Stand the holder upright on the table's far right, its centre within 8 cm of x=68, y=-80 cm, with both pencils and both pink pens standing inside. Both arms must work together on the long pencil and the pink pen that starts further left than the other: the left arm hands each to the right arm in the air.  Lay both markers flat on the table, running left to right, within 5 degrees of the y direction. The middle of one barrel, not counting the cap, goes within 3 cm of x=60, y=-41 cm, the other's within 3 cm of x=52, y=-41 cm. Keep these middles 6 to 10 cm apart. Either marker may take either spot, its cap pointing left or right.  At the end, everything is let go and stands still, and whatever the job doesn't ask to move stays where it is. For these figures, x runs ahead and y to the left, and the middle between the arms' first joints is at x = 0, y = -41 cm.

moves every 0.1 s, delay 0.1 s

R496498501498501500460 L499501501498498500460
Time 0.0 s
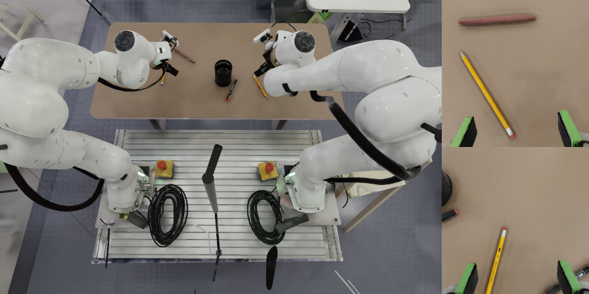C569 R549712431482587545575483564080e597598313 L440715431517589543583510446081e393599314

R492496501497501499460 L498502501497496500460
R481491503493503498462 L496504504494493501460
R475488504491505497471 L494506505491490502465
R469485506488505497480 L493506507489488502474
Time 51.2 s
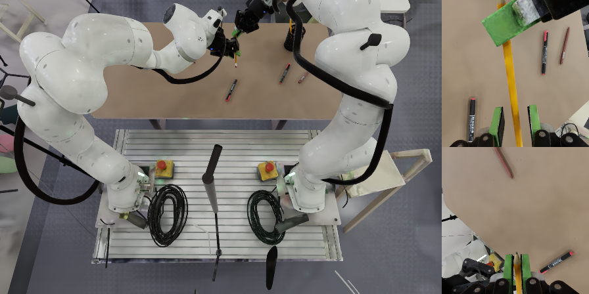C569 R514691455436573476571568519006e588612359 L517696433566572519575436483034e411604335

R502501502 L490490498
R507497505503500499494 L481486497499498501500
R513493509506500499494 L475486498497496502500
R522488513510499499494 L472496503496493504500
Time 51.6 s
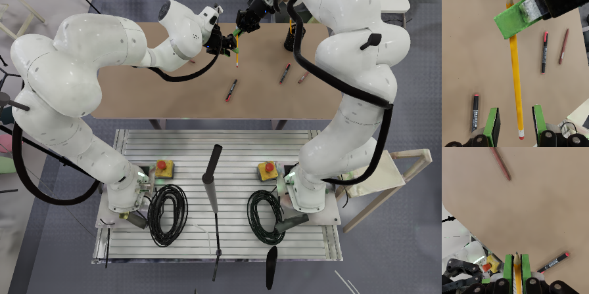C569 R516690457436574478571567521006e588611358 L512692433566573520575436485034e409603332

R527487514512499498494 L474504507494491506500
R521492511508499498494 L483507506496493505500
R519491510508499498494 L486508508496493505500
R523490515511498498494 L483512511494491506500
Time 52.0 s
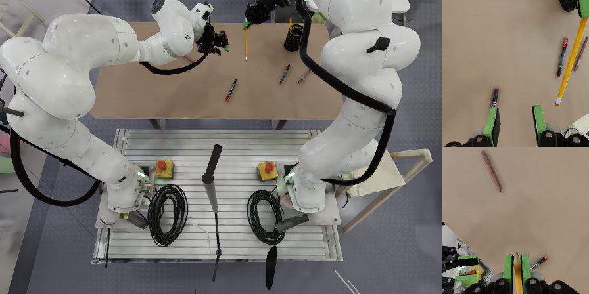C569 R525686463438577488572562531006e590609355 L503693435558578522580440498034e406602330

R525488515511499499494 L482513511495491506500
R524488511509499499494 L484511511495491506500
R524490515511499498494 L484512510494490506500
R523490514510499498494 L484513511495491506500
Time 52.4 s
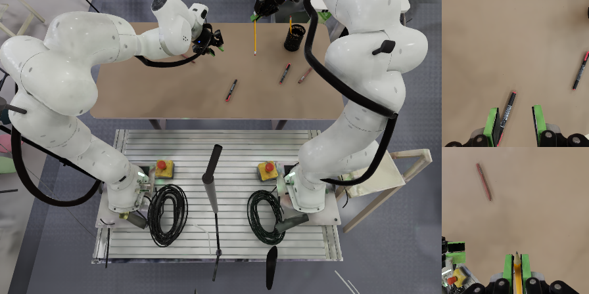C569 R535681469439580499572555542006e592607352 L496698439549584522584448515034e406603332

R524488512510499498494 L484512513495492506500
R525488514511499498494 L483512511494490506500
R523490514510500499494 L483511511495491506500
R523490512510499499494 L484511512495492506500
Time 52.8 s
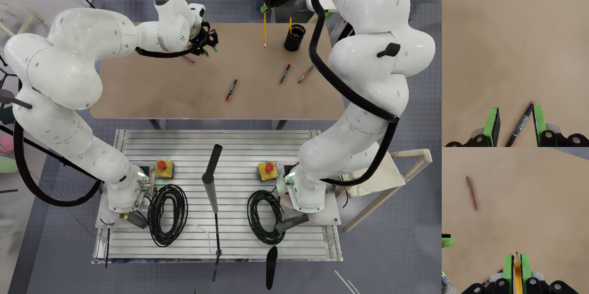C569 R545676476441580511573546551006e594606350 L488704444538590521585457530034e407604336

R524488515512498498494 L484513511494490506500
R522488513510499498494 L484512512495491506500
R523489513510499499494 L484512512495491506500
R525491516512499499494 L483512511494490506500
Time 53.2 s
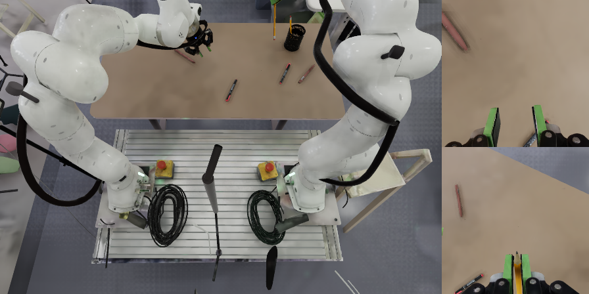C569 R555671482443579522573536559006e596605348 L481709448528594518583467545034e409605341

R523492514510500499494 L484511511495492505500
R523496512510499499494 L485512511495491505500
R525499516512498498494 L483513511494489507500
R523502514510499499494 L485510512495492506500
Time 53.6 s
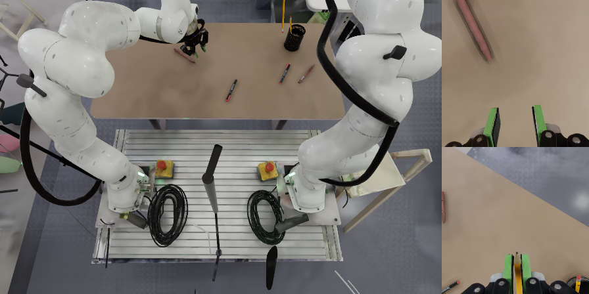C569 R565668489444576534572524565006e597605348 L474715452518597513578477559034e410608345

R521505513509499499494 L487510512495492505500
R520506515511499499494 L485511509495491505500
R523509515510499499494 L484512511495492506500
R519508511508499499494 L489508509496493504500
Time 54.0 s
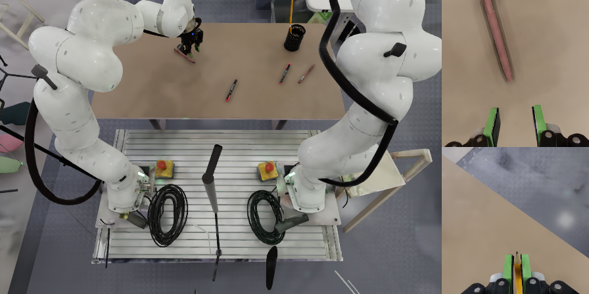C569 R575670495445571544571513569006e599605349 L467720457509599508571488570034e412611351

R513503509507499499494 L492506507496494504500
R510502508506500500494 L492505506497496503500
R509504506504500500494 L495504505498497502500
R507504505504500500494 L495504503499497502500
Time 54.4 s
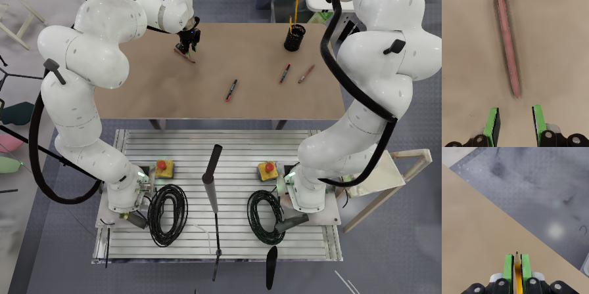C569 R581672499445567550571505570006e600606351 L463723459503600503565496575034e414614355

R505502504503499500494 L496502502499498502500
R505501504503499500494 L497502503498498501500
R506501504 L497502503498498501500
R505501504503500500494 L497503503498498501500
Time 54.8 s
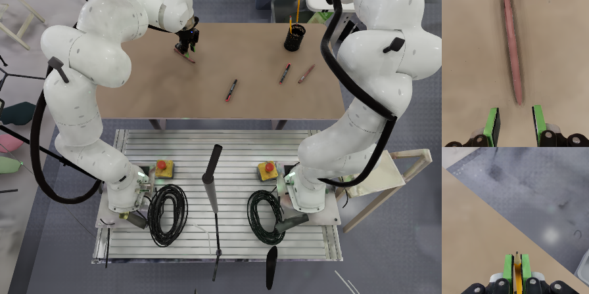C569 R583673501445565552570502571006e600607352 L461724460501600501563499578034e415615357

R504502504 L498502502499498501500
R502501502 L499501502
hold
hold
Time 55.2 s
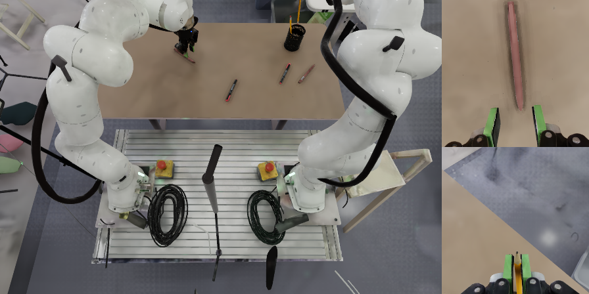C569 R585674502445564554570501571006e600607353 L460725461500600500561500579034e416616358

hold
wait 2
R501505499 L500504501
R502510498 L500508501
R504521496 L500516503
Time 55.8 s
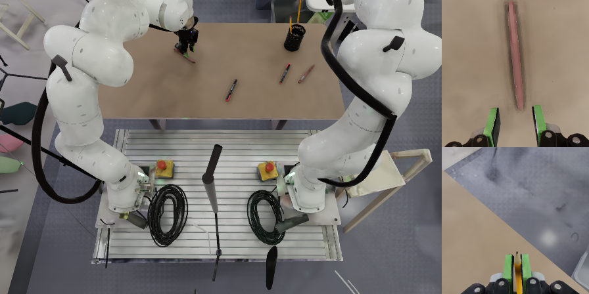C569 R585674502445564554570501571006e601607353 L460726461500600500561501579034e416617358

R506529496 L500520504500501499500
R506534495 L499521504
R506530495 L500517502
R504523496 L500511501
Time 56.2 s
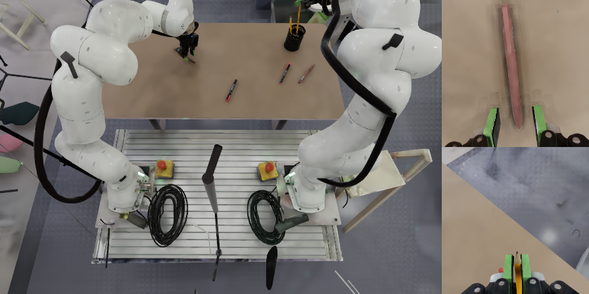C569 R587686500445564553570501571006e601608354 L460733462500600499562501579034e417619361

R504518497 L501507500
R503515498 L501505500
R502513498 L501504500
R502510498 L501503500
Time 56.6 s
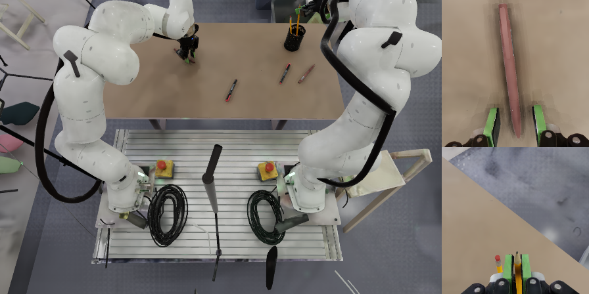C569 R589694498445564554570501571006e602609356 L460737462500600499562501579034e418620362

R501509499 L500503500
R502507499 L500502499
R501507500 L501502499
R501506499 L501501500
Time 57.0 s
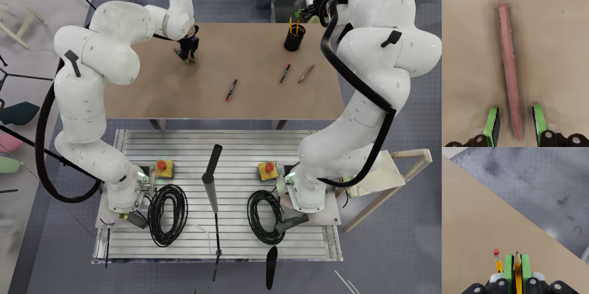C569 R589697497445564554570501571006e602610357 L460737462500600499562501579034e418621363

R501508499 L501501500
R501506499
R501503500
hold
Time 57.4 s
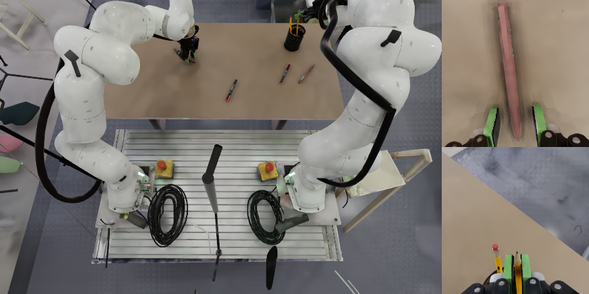C569 R590700497445564554570501571006e602610357 L460737462500600500562500579034e418621363

hold
hold
R500500500501500499534 L500501500500500500466
R501500500501500499534 L500501500500500500466
R500500499500500500532 L499499499500500500468
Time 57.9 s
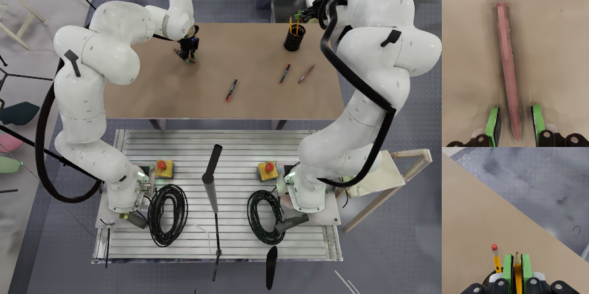C569 R590700497445564554570500571012e602610357 L460737462500600500562500579027e418621363

R500499499500500500523 L499499499500500500478
R503493496500500500515 L499499499500500500488
R506488494500500500507 L499499499500500500491
R507479488498500500500 L500493499500501500491
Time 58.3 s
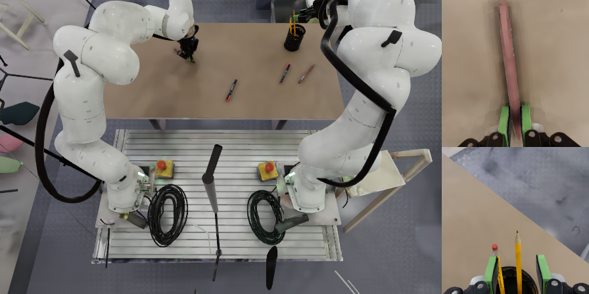C569 R591698497445564555570500571040e602609356 L460737462500600500562500579009e417620362

R505475484496500500500 L501487499500501500491
R492477481492500501500 L507478496502503498491
R481483480489501502500 L511474493504506497491
R472493483486501501500 L517478488505509495491
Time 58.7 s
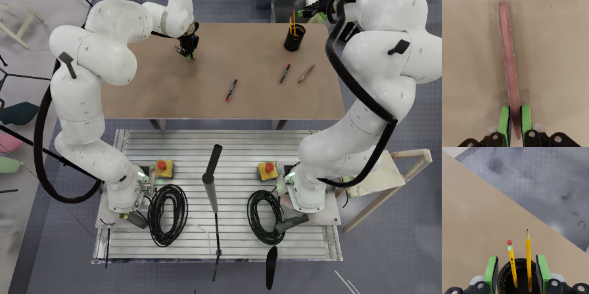C569 R590688490444567550571507570040e602606349 L462731462502600502565497576009e416618360

R469497485485501501500 L519483487506510494491
R476499489488501501500 L516490491505508494491
R477498491489501501500 L516490490505508494491
R473497488487501501500 L519488489506511493491
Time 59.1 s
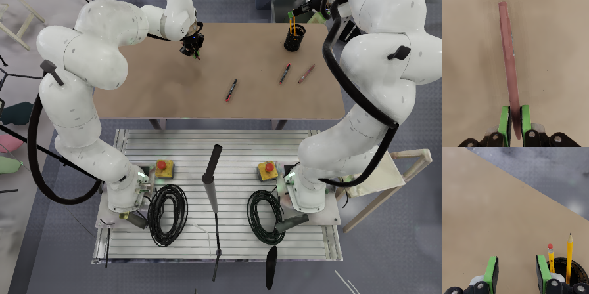C569 R578687484444574537572521566040e599604346 L469725458511599509574486566009e414613353

R475497490489501500500 L518489489506509494491
R476496490490501501500 L516490488505508494491
R474498487487501502500 L518488490506510494491
R475497490489501501500 L518489490505509494491
